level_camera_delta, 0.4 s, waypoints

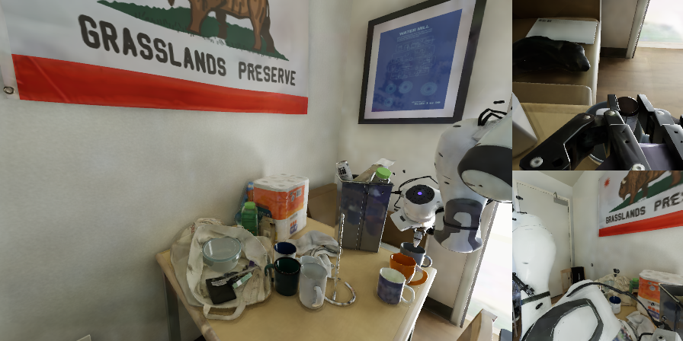R 690 428 784, 54 65 53, 69 2 -72, 24. Camera 604, 0 22 98, 100 -1 0

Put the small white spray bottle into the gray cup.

R499560507500497497477
